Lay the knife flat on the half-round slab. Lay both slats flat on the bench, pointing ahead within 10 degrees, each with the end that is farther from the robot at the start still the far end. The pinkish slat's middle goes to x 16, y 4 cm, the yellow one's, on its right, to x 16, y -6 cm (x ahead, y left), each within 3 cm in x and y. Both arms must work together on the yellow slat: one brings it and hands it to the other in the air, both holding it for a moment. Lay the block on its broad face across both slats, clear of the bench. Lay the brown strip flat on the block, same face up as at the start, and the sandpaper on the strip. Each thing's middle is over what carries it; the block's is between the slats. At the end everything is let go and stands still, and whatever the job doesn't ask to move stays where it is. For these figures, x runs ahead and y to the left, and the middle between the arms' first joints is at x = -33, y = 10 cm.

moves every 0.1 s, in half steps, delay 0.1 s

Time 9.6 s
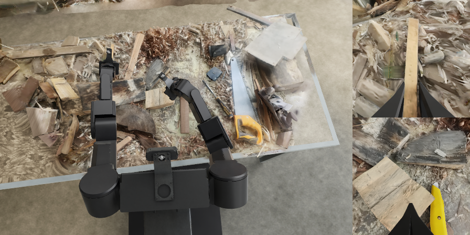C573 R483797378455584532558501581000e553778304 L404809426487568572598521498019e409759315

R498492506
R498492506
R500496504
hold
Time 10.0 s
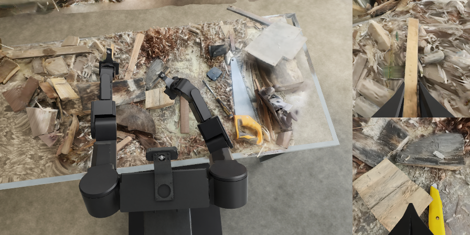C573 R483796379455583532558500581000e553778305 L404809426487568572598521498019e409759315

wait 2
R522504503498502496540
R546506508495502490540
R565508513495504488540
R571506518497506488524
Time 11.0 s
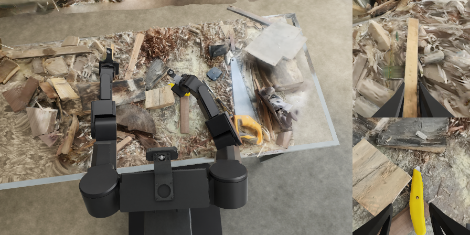C573 R498797382466589530561497579053e562773308 L404809426487568572598521498019e409759315

R516522501496502496500
R516524501e520486507
R518524503e524484509
R522520505
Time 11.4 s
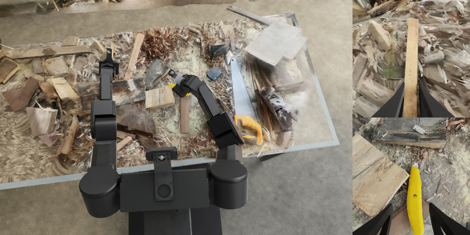C573 R499799382467590529561497579053e564772308 L404809426487568572598521498019e409759315

R516516505496502496500
R512516503
R510512503
R510508501e512492503
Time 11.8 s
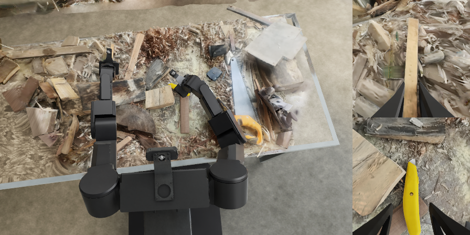C573 R501802383468590528561497579053e566770309 L404809426487568572598521498019e409759315

R508506500e512492503
R510504503
R506502502
R506502502
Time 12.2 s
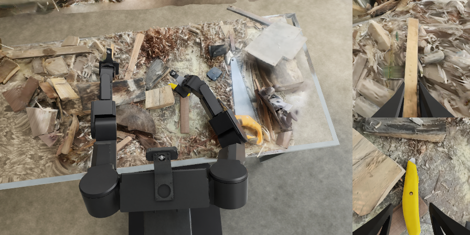C573 R501802383469591528561496579053e567770310 L404809426487568572598521498019e409759315

R506502500
R504502500
hold
hold
hold
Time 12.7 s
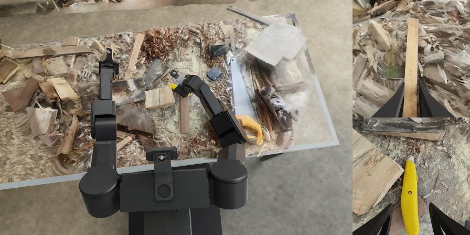C573 R502803383469591528561497579053e567770310 L404809426487568572598521498019e409759315

hold
R500514498498502500500
R502530496496504500500
R500538494
R496538492
R497536490494500498500
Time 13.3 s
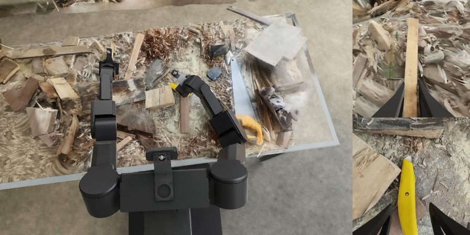C573 R503806384469591529563497578053e567769310 L404809426487568572598521498019e409759315

R497532488494500498500e502500500
R493528490e502498500
R493524490
R502522496
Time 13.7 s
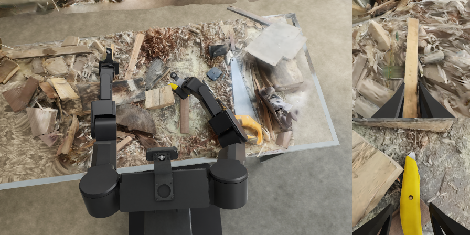C573 R501810383469591526563498578053e567769310 L404809426487568572598521498019e409759315

R500520496
R500518496
R498514494
R496510494498500500460
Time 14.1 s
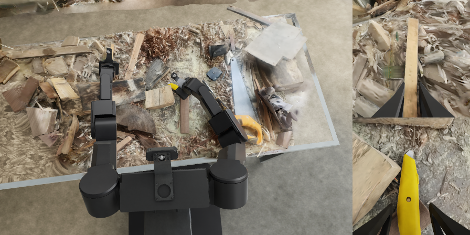C573 R502812384469591526563499577053e567769310 L404809426487568572598521498019e409759315

R496508494500500500460
R496508494500500500461
R496506496500500500469
R496504496500500500469
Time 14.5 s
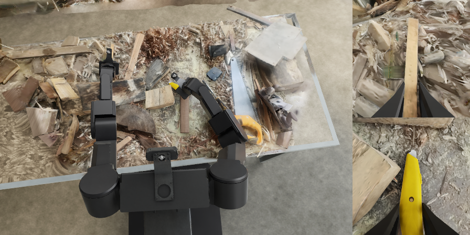C573 R502813384469591527563499578032e567769310 L404809426487568572598521498019e409759315

R496504496500500500469
R498504496
R500504496
R500504496
R500504496
R500504496
R500504496
R500504496
R500504496
R500504496
R500504498
R500504498
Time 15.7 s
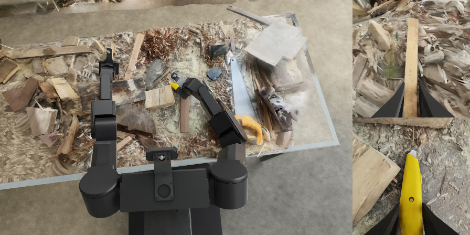C573 R502813384469591527564498577032e567770310 L404809426487568572598521498019e409759315

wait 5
R502488500
R504474500
R502444502502496504490
R498416506509492512490
R478386503519488519490
